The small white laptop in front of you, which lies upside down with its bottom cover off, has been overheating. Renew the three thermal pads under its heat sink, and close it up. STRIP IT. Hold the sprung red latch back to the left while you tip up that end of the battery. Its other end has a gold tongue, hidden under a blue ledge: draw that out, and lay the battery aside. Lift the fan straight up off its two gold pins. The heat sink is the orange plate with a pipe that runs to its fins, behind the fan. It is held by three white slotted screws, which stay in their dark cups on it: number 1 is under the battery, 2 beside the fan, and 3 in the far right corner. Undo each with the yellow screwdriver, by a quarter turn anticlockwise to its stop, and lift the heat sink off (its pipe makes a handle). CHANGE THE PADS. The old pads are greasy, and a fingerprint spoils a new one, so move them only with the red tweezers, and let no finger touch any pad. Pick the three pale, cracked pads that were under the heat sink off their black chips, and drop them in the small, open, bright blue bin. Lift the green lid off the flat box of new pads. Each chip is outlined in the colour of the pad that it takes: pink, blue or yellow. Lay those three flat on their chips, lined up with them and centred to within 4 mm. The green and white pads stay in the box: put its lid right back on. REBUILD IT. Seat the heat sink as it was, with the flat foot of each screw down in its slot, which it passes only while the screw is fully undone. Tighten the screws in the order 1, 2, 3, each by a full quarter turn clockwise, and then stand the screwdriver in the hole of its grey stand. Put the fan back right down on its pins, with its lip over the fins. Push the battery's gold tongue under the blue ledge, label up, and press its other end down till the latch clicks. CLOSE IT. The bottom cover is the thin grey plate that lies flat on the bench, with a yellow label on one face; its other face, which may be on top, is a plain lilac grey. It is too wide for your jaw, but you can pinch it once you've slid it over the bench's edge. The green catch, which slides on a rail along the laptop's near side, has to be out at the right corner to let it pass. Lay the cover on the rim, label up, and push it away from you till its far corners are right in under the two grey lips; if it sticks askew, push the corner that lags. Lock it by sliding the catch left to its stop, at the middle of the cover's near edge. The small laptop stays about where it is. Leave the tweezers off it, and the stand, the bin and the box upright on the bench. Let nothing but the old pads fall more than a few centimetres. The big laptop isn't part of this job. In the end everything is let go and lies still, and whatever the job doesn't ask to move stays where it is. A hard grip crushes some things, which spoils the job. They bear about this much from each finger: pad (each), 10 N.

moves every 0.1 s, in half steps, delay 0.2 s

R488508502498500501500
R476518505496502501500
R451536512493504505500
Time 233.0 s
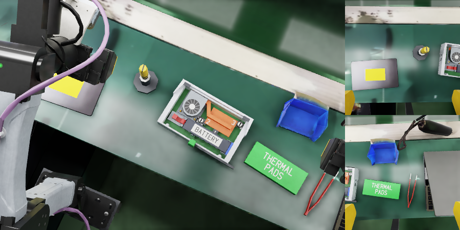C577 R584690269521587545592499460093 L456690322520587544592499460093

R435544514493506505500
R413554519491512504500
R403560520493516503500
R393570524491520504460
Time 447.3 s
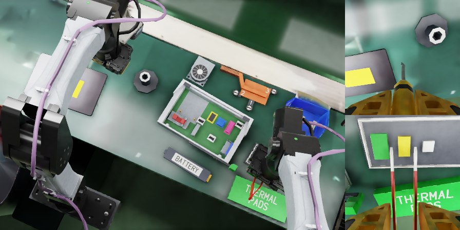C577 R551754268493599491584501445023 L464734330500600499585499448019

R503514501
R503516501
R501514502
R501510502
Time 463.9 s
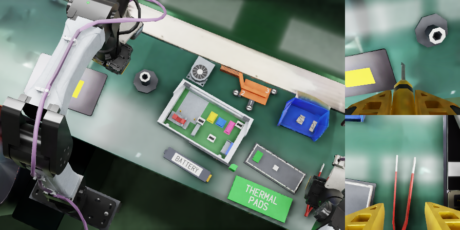C577 R587754262519590539596492473036 L464734330500600499585499448019

R405488477462398495540
R411486474464398495524
R414486471463400493500
R419486467462402491500
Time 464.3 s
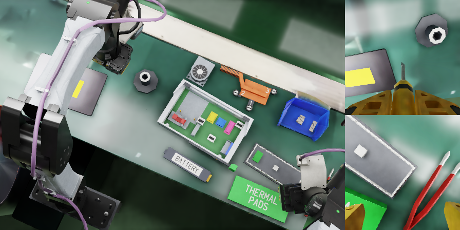C577 R573753261504595530596488524077 L464734330500600499585499448019

R423486461460404490500
R431486460462410489500
R439488459461418487500
R448496460463428488500
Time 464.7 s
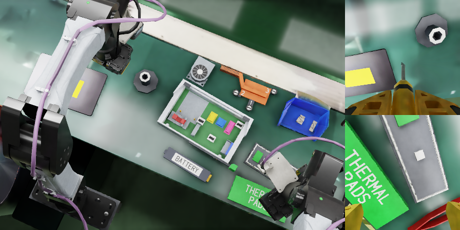C577 R561752260498598519572488569078 L464734330500600499585499448019

R456504459464438490500
R475516463469458493500
R488524468474474493500
R497524471479486495500
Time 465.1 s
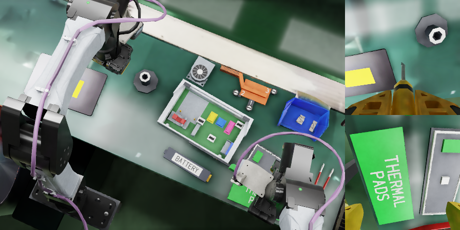C577 R552752258498600509544493589078 L464734330500600499585499448019

R498526473481492496500
R499522475483496496500
R499518475484496498500
R498514477484496498500
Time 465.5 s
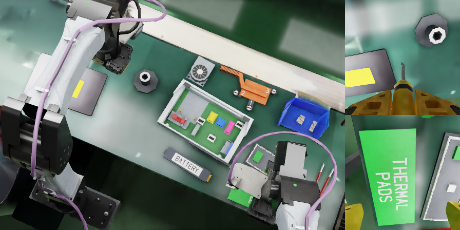C577 R552754258499600507541494591078 L464734330500600499585499448019

R497514475484498498500
R497514475484498498500
R497514475484498498500
R498512477487498499500
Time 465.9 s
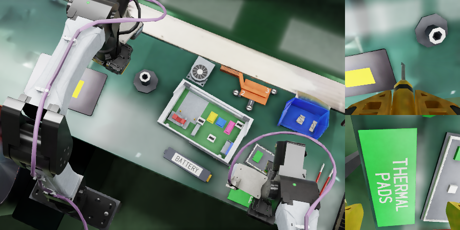C577 R552754258499600506540495592078 L464734330500600499585499448019

R498506479489500500500
R500502483491500499500
R499500485492500501500
R498500488494500500500
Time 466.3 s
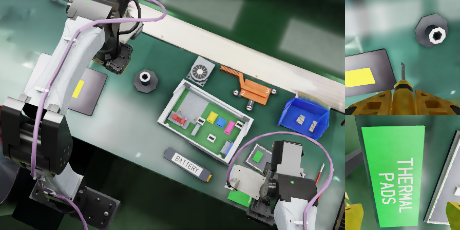C577 R552756256500600503539498592078 L464734330500600499585499448019

R497500493
R499498498
hold
hold
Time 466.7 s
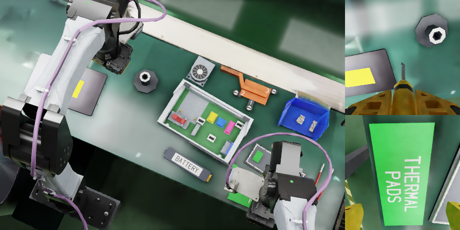C577 R552756255500600500539500592078 L464734330500600499585499448019

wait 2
R501510502
R501522502
R503534501
R502540506
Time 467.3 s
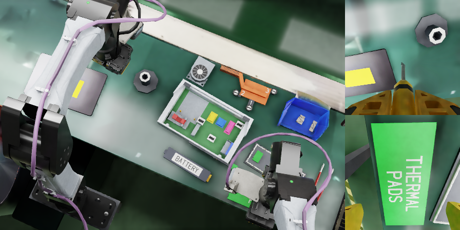C577 R552757254500600498539502592078 L464734330500600499585499448019

R505534513506502500500
R505526519510502498500
R504520522510502498500
R503518520510500498500
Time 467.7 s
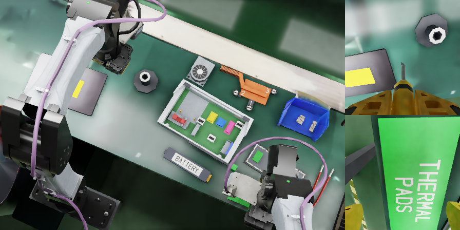C577 R552762252499600495539505592078 L464734330500600499585499448019

R505518518508502499500
R504520516508502499500
R504518516508502499500
R504518516508500499500
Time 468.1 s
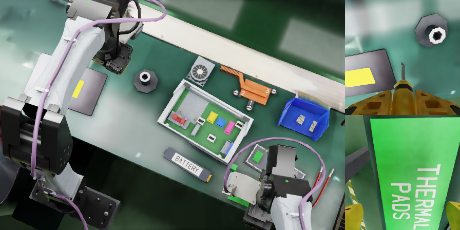C577 R552764252499600496539504592078 L464734330500600499585499448019

R503518514506502500500
R503518514506500500500
R503518514506500500500
R503518514506500500500
R503518514506500500500
R503518514506500498500
R503518514506500498500
R503518514506500500500
R505518513506502500500
R505518513506502500500
R503518514506500500500
R503518514506500500500
R503518514506500498500
R503506514506500498500
R503492514506500500500
R505482513506502500500
R504472516508502499500
R504472516508500499500
R505474518508500499500
R505478518508500499500
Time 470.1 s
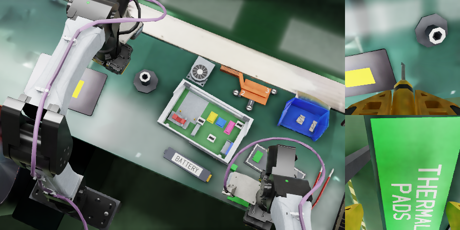C577 R552763252499600495539505592078 L464734330500600499585499448019

R503480518508500499500
R503482518510500498500
R503482520510500498500
R505484518508500499500
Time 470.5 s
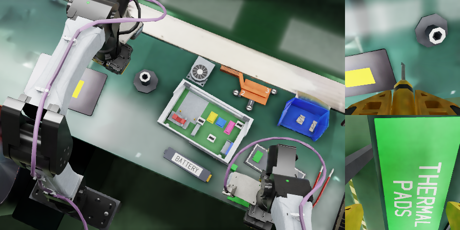C577 R552762252499600495539505592078 L464734330500600499585499448019

R502490512
R501496504
hold
hold
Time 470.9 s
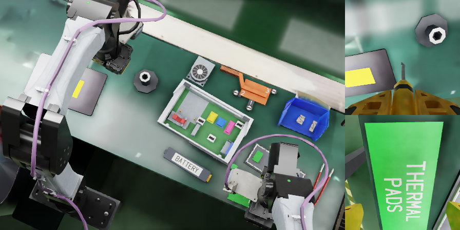C577 R552760254500600499539501592078 L464734330500600499585499448019

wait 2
R500510500502502499500
R503518501
R503522501
R501526502
R500530500
R499532498
R499534496
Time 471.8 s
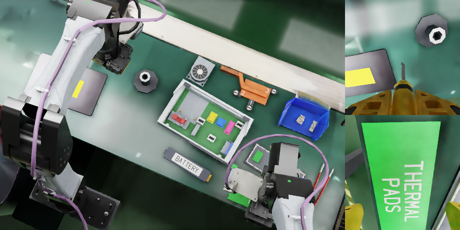C577 R552760255500600500539500592078 L464734330500600499585499448019

R499534496
R499536496
R500534496
R499530496
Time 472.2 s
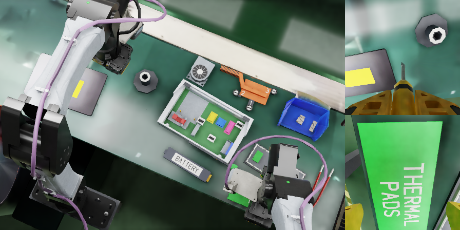C577 R552762255500600501539499592078 L464734330500600499585499448019

R500526496
R500524496
R500524494
R499524492
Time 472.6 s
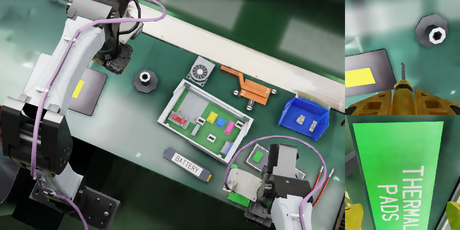C577 R552763255500600501539499592078 L464734330500600499585499448019

R498520494
R500510500
R500504504
hold
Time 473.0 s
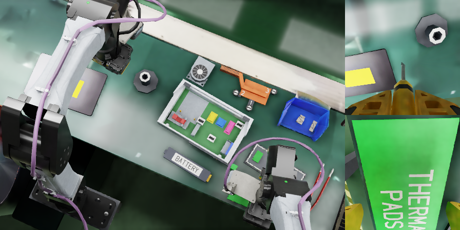C577 R552766254500600499539501592078 L464734330500600499585499448019

hold
R499500496
R499500496
R499500496
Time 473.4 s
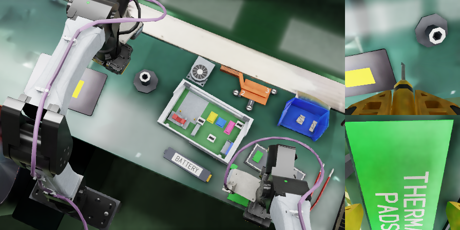C577 R552766255500600500539500592078 L464734330500600499585499448019

R499500496
R499500496
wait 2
R499500496500500500495
R499500496500500500495
R499500498500500500495
R501498502500500500495
R501498502500500500495
R501498502500500500495
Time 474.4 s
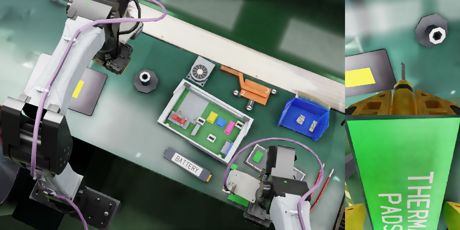C577 R552766254500600500539500592071 L464734330500600499585499448019

R501498502500500500495
R501498502500500500495
R501498502500500500495
R501498502500500500495
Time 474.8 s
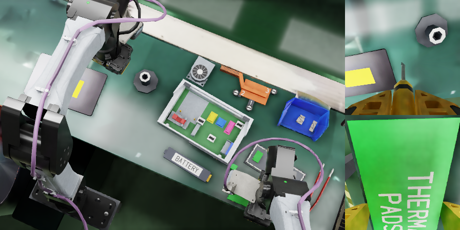C577 R552766254500600500539500592064 L464734330500600499585499448019

R501498502500500500495
R501498502500500500495
R501498502500500500495
R501498502500500500508
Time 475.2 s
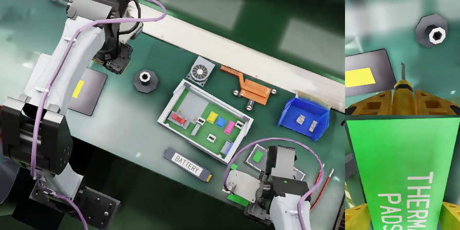C577 R552766254500600500539500592062 L464734330500600499585499448019

hold
R501488502
R501480502
R501472502
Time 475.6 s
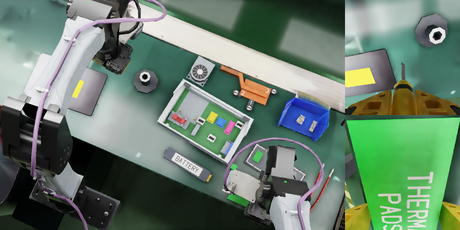C577 R552766254500600499539501592062 L464734330500600499585499448019

R500466504
R501462504
R501462504
R501470502
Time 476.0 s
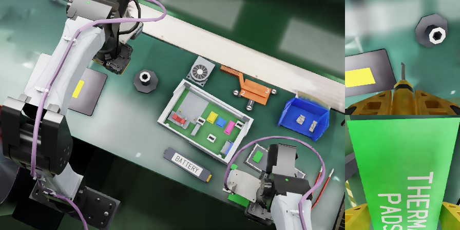C577 R552763254500600498539502592062 L464734330500600499585499448019

R500480500
R500486500
R500488504
R500488506
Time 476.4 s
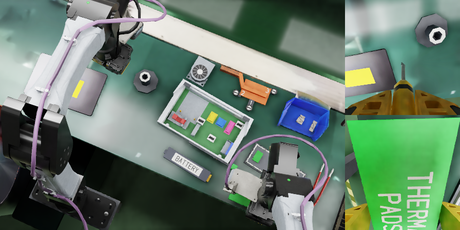C577 R552761254500600497539503592062 L464734330500600499585499448019

R500488506506500500500
R502488506
R502492506
R501496504
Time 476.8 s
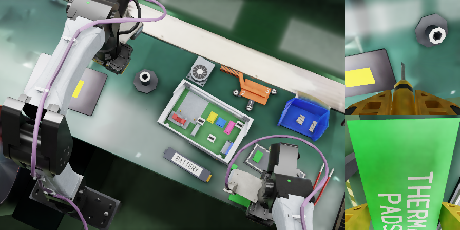C577 R552760254500600499539501592062 L464734330500600499585499448019

hold
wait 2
R508500514497502499500
R515500527496506500500
R525504544492510501500
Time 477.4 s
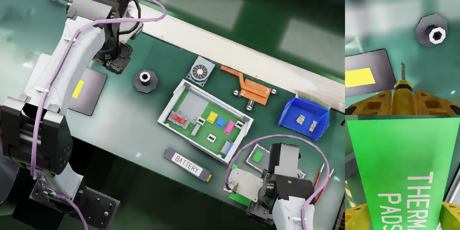C577 R552759255500600500539500592062 L464734330500600499585499448019

R531510552488514502500
R532512556486514503500
R532510556486514503500
R527510547486514503500
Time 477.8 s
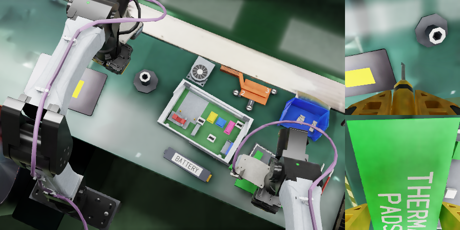C577 R556758263500600498544502590062 L464734330500600499585499448019

R525512537484514504500
R518514525484512504500
R515514516484510504500
R508518503486508503500
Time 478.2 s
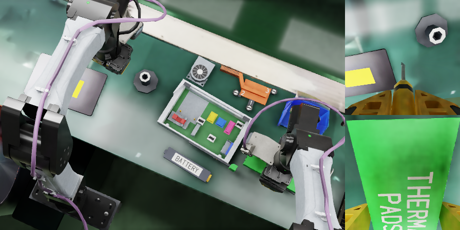C577 R562758274499600495550505586062 L464734330500600499585499448019

R502520495486506503500
R498526490488504502500
R498530488488504502500
R498530488490504502500
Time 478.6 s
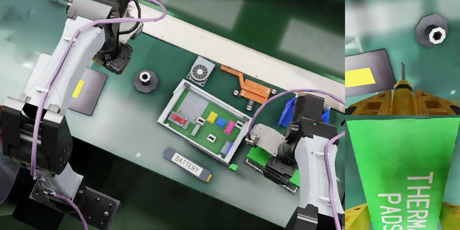C577 R563759276498600492552508585062 L464734330500600499585499448019

R498532488492502501500
R498528490494502502500
R498528490494502502500
R498528490494502502500
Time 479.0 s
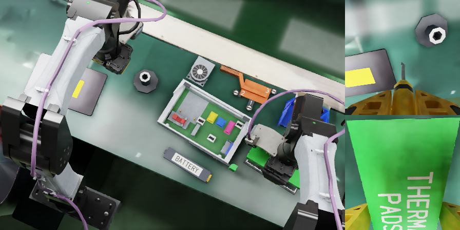C577 R563759276498600491553509585062 L464734330500600499585499448019

R498528490494502500500
R498528490494502500500
R498528490494502500500
R498526490494502502500
R497518493
R499508498
hold
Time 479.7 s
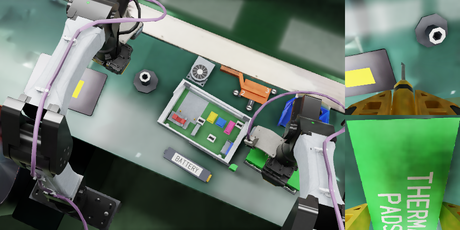C577 R563763275497599488553512584062 L464734330500600499585499448019

hold
hold
hold
R500500494
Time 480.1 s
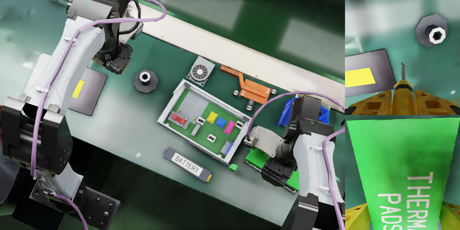C577 R563763275497599489553511584062 L464734330500600499585499448019

R501500491
R502500489
R503496490
R502494495
R500494496
R500492496
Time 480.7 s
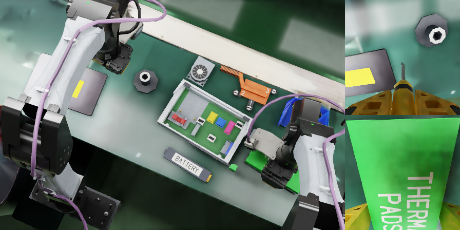C577 R563764274496599488554512583062 L464734330500600499585499448019

R500492496
R500492496
R500492496
R500492496
R501492497
R502492499
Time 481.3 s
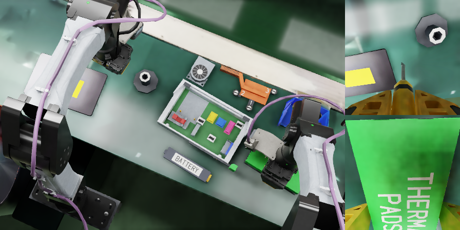C577 R563764273496599488554512583062 L464734330500600499585499448019

R501492502
R501492502
R498494501
R498496501
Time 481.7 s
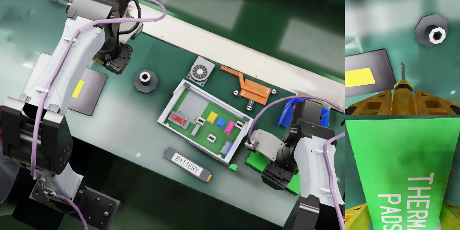C577 R564764273497599488554512583062 L464734330500600499585499448019

hold
hold
hold
hold
R500500500
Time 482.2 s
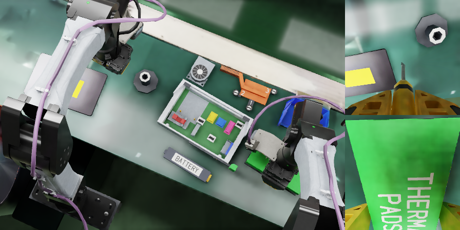C577 R564763273497599489554512584062 L464734330500600499585499448019

R500502500501500504500
R500504500504500505500
R500506500505500507500
R500506500504502505500
R497508499504504505500
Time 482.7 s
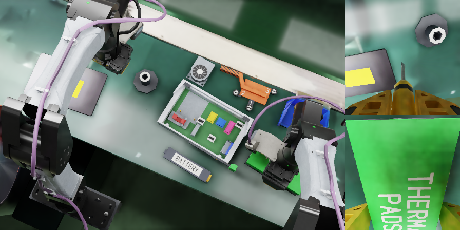C577 R564763273496599488553512584062 L464734330500600499585499448019

R495508498504504505500
R495508498504504505500
R496508500503504503500
R496508501503504503500
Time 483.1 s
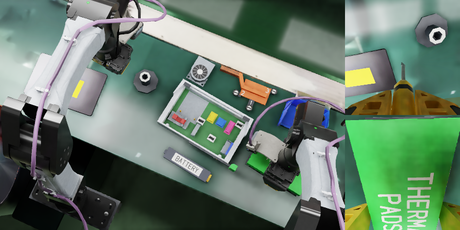C577 R564763272496599489553512584062 L464734330500600499585499448019

R496508501503504503500
R496508501503504503500
R496506501
R498504501
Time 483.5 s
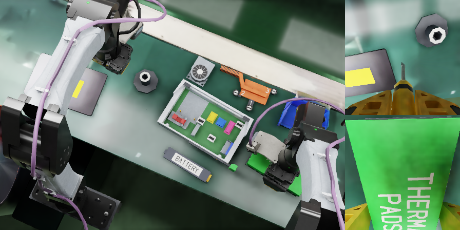C577 R564764272495599490554511584062 L464734330500600499585499448019

hold
hold
hold
hold
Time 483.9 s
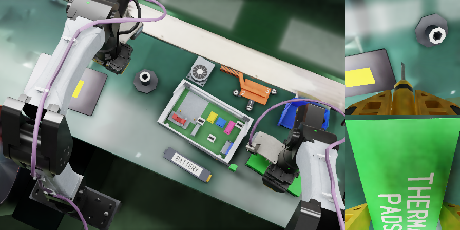C577 R564764272495599490554511583062 L464734330500600499585499448019

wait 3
R502500499
R502500499500500500514
R502500499500500500510
R500500500500500500505
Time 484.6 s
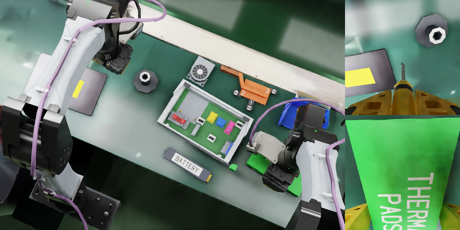C577 R564764272494599490555511583067 L464734330500600499585499448019

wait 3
R499498496
R495498493
R493498488
R491496488
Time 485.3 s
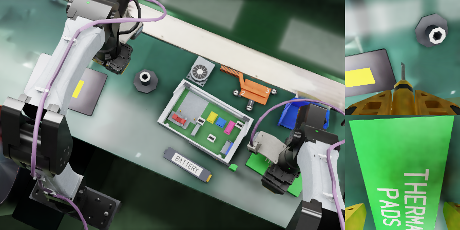C577 R564764272494599490555512583073 L464734330500600499585499448019

R493494494
R497494499
R497496499502498499509
R497496499500498500509
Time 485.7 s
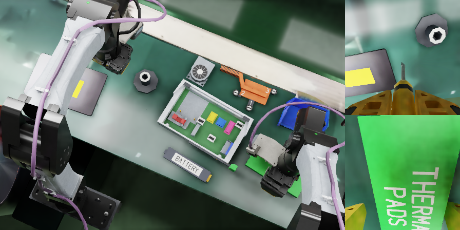C577 R563764270494599490555512582073 L464734330500600499585499448019

R498496501500498500506
hold
hold
hold
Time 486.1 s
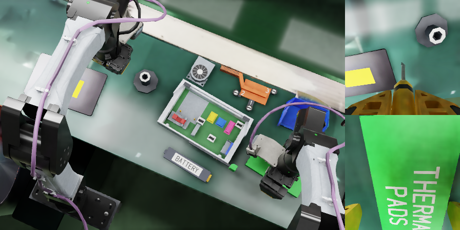C577 R563764270494599490555512582082 L464734330500600499585499448019

R500486500
R500476500
R501462504505500496500
R503452507510500492500
R504452511513500491500
R505456513513500489500
R505474509507500491500
